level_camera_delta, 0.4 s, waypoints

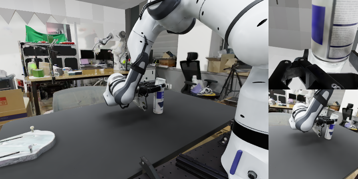R 159 176 847, 91 -18 37, -38 0 93, 75. Camera 358, 0 24 97, 100 0 0

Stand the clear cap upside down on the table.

R501502498500499500444
